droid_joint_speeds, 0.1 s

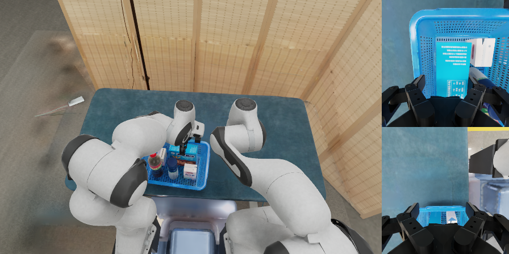R joints 12 -38 6 -158 4 119 63, 316 -148 272, 0 0 -100, -100 5 0, 85. L joints -1 -10 -26 -151 -7 141 26, 372 65 162, -1 1 -100, -100 5 1, 74. Camera -191 -4 1203, 55 4 -84, 9 -100 2

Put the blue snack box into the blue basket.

[0.00, 0.00, 0.00, 0.00, 0.00, 0.00, 0.00, 0.00, -0.03, -0.44, 0.12, 0.34, -0.04, -0.77, 0.04, 0.00]
